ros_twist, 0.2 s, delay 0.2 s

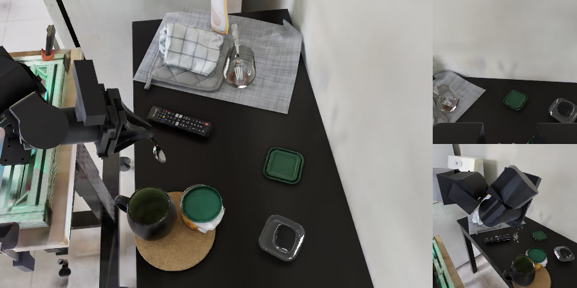R 355 -205 296, 90 27 -34, 24 -96 -12, 11. Camera 448 -585 880, 4 51 -86, 100 -8 0

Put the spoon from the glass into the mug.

twist: {linear: {x: -0.048, y: -0.117, z: -0.010}, angular: {x: 0.11, y: 0.07, z: -0.05}}
gripper: {position: 0.000}
